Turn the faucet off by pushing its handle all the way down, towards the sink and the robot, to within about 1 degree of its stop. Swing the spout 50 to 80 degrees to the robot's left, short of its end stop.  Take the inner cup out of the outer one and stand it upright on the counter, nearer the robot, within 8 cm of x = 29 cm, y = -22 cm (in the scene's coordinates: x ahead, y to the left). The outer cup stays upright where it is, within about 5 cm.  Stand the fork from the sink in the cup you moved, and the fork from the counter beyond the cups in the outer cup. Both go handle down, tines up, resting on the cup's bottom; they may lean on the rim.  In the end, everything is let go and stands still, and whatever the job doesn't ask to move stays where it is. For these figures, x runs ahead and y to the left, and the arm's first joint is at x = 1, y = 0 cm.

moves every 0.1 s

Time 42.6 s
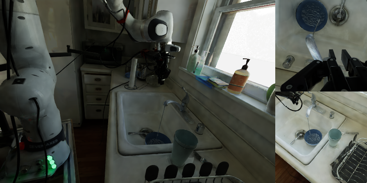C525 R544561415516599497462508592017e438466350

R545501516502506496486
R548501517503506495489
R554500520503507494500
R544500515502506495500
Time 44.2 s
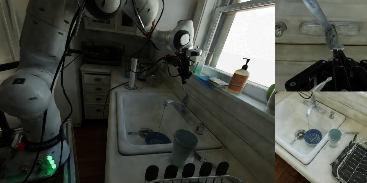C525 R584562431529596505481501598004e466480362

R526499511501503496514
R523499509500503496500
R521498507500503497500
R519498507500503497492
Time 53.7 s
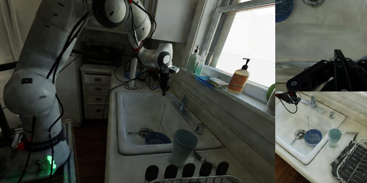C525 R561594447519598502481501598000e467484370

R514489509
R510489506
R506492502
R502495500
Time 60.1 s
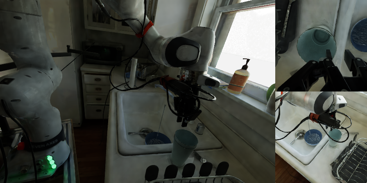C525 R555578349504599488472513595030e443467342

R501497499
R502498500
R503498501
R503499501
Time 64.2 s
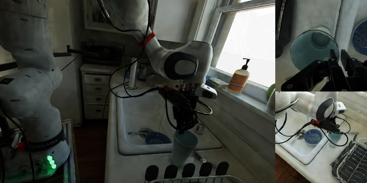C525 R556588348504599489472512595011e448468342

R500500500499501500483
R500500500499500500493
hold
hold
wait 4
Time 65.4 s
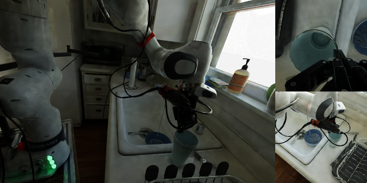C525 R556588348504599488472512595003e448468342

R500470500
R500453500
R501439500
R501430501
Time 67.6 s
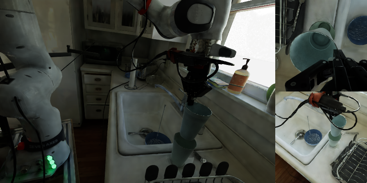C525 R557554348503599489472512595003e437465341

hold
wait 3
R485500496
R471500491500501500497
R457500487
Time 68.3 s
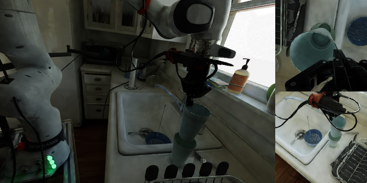C525 R554554347503599489473512595003e435465340

R446499484500502500497
R441498483500503499497
R439498483499503499497
R439499483499503498497
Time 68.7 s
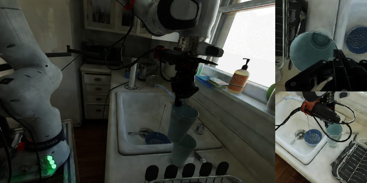C525 R541554344501599490474510596003e423464338

R439500482499503498497
R440501481498503498497
R442507481498504498497
R443512481498504498497
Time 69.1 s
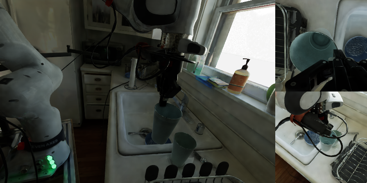C525 R526554340501600491477509597003e408466336

R453514483497504498497
R460524484497504497497
R466533485497504497497
R475533487497504497497
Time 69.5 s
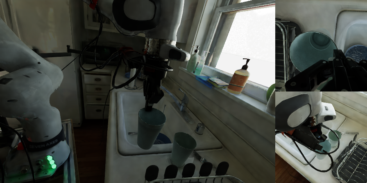C525 R515559337499600491479508597003e398468335

R484540489497504496497
R490544491496504496497
R493549492496504496497
R495551493497504497497
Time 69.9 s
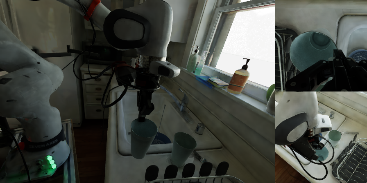C525 R511571336500600491481509598003e397469335

R497549493497504497497
R498544493497504497497
R499538493497504497497
R500531494497503498497
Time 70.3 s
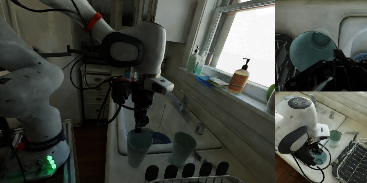C525 R510582336500600491483509598003e401468335

R501525495497502498497
R502522495497502498497
R502519495497502497497
R502518495497502497497
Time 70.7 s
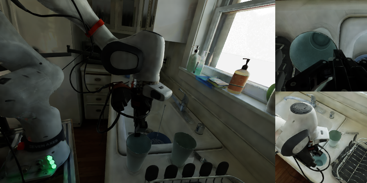C525 R510587336500600491484509598003e404467336

R501514495497501497497
R501514495497501497497
R501514495497501497497
R501512495497501498497
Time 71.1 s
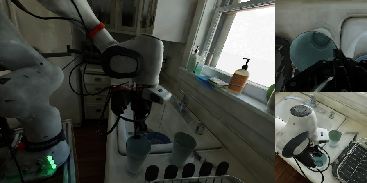C525 R510589336500600490484510598003e405466336

R501511495497501498497
R502510496498501498497
R502509496498501497497
R502508496498501497497
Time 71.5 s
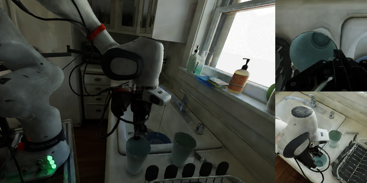C525 R510590336500600490484509598003e407466336

R501508496497501497497
R501507496497501497497
R500507496497501498497
R500507496498501498497
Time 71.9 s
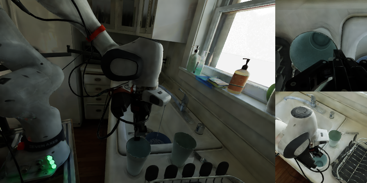C525 R510591335500599489484511598003e407466336

R500506497498501498533
R500504498499501499533
R500502498499501499531
R500500499500500500521
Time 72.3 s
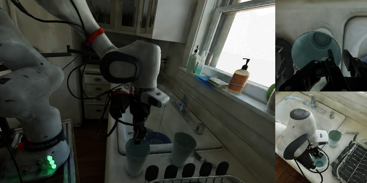C525 R510592335502599488485512598024e407466336

R500500499500500500511
hold
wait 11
R501482503500499502500
R501464507501499503500
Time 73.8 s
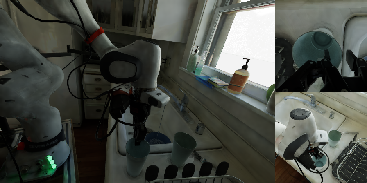C525 R510592334502599488486512598035e407466336

R504469521501499505500
R506479537502499505500
R504494546502499506500
R504507552502499507500
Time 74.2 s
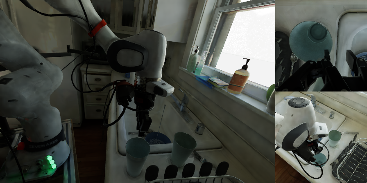C525 R513586340500599488483512598035e407466336

R505514554501501507500
R507517556501501508500
R506513544501502506500
R508513544502502506500
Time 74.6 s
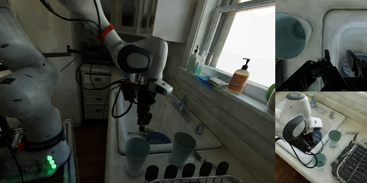C525 R514590352495599488481511598035e416465338

R509514546502502506500
R510515552502502506500
R508512544502502505500
R508514547502502505500
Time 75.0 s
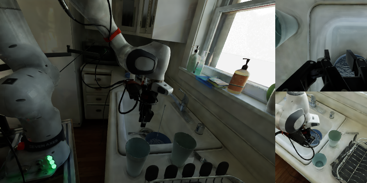C525 R517594362492599488481510598035e426464341

R509515549502502505500
R510517555502502505500
R508513546502502504500
R508515547502502504500
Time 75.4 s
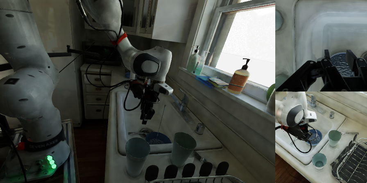C525 R519598372488599488480509598035e435465344

R508517549502502504500
R508519553503502505500
R508523557503502505500
R508526558502502506500
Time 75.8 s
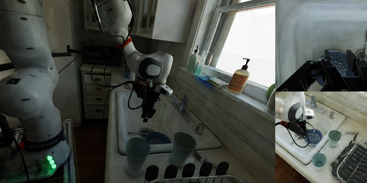C525 R522603383486598489479508598035e444468349

R508527555502502506500
R508530554502502506494
R508533553502502506494
R507533550502502506500
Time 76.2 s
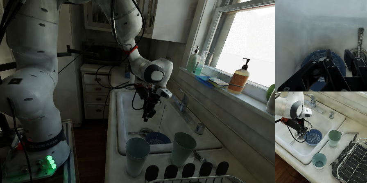C525 R524612394482598489478507597029e456473354

R506535549503502506500
R505537547503502506500
R505537546503503506500
R504539544502503505500
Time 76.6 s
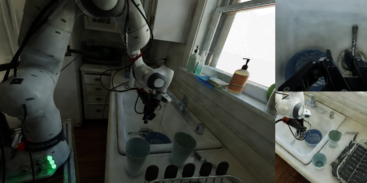C525 R527623402477597490478505597029e467480360

R503541543502503505500
R503543542502502505500
R503544541502502506500
R503544540502502506500
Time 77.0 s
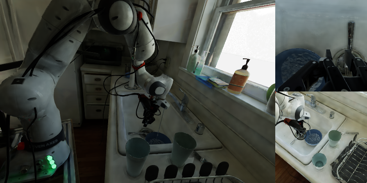C525 R528636409473596490477504597029e476489365

R503542539502502505500
R502532534502503504500
R501526532502503504500
R500521530502503503500
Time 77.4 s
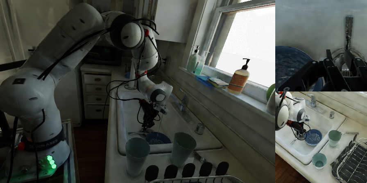C525 R529647414470595490476503597029e483499369

R500517529502503503500
R498514527502503503500
R498511526502503503500
R497508524502503503500
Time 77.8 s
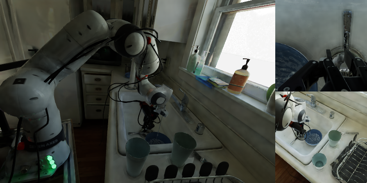C525 R531653417469595491476502597029e486504371

R496506523502503503500
R495505522502502503500
R495504522501502503500
R495504522501502503500
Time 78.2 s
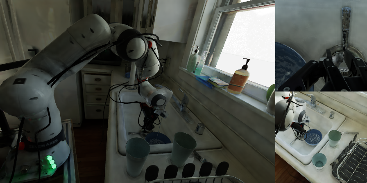C525 R531655418469595491477501597029e487507372

R494501520501502503500
R494499518501502503500
R493496516501502502500
R493494516501502502500
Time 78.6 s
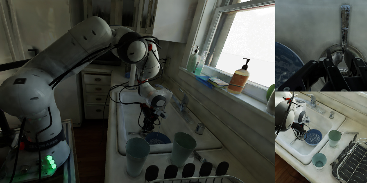C525 R531657419468595491476501597029e488509373

R493493516501502502500
R493493516501502502500
R494494513501502502500
R495495508
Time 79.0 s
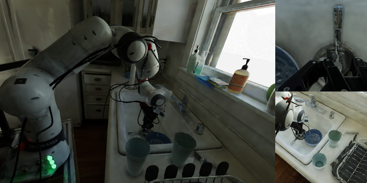C525 R530656423468594493478500597029e487509374

R497497503
R499498499
R500499498
R500499498
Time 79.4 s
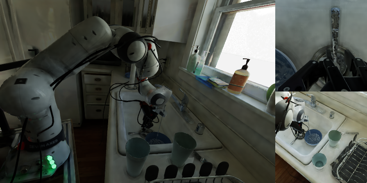C525 R530656424467594493478500598029e487509374

R500500498
R500500498
R500500498
R500500498
R500500498
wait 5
R501511501
R503520503
R505526504
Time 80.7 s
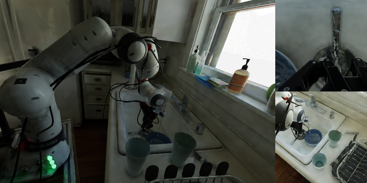C525 R529657423466594493479500598029e488510374

R507524505
R510525507
R512523508
R513522508500500498500
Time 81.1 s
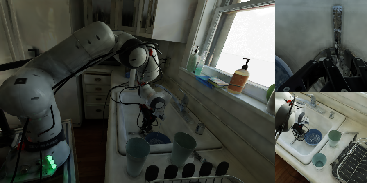C525 R529662423464593493479500598029e489514375

R512520508
R512519507
R511518506
R511517506
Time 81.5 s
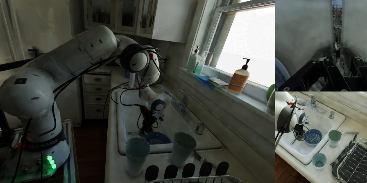C525 R530666424464593493480499598029e491518375

R510517506
R510514505500499497500
R509512505500499497500
R509509504500499497500
